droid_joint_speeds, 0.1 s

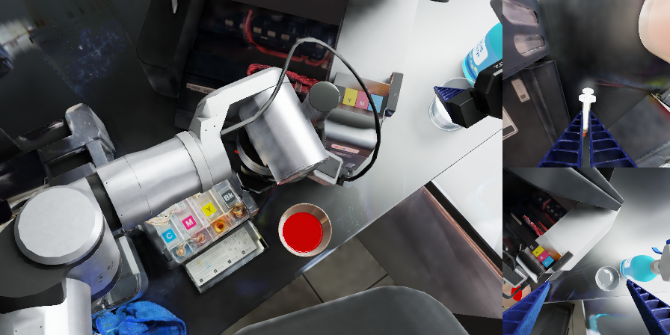R joints 45 -95 -69 -135 -96 65 -64, 342 -325 268, 54 14 -83, 25 -97 0, 103. L joints -86 13 -77 -71 71 81 137, 359 -63 15, 5 1 -100, -80 59 -3, 9. Camera 171 6 929, 20 -6 -98, -28 -96 0

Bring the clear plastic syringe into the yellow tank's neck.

[0.00, 0.00, 0.00, 0.00, 0.00, 0.00, 0.00, 0.00, -0.01, 0.01, -0.01, 0.04, 0.00, 0.06, -0.02, 1.00]
